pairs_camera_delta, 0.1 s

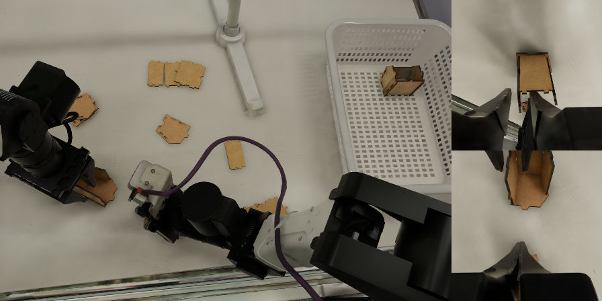R -150 104 701, -90 -16 41, 34 -85 39, 0. L -240 63 671, -8 36 93, 44 -82 36, 22. Camera 719, 9 -37 -93

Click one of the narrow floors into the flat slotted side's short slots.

R: position x=+11 y=-39 z=-31 rotation rx=-1.8 ry=+3.3 rz=+0.1 | L: position x=-1 y=+5 z=-6 rotation rx=-1.2 ry=-0.2 rz=+0.5 grip=+1
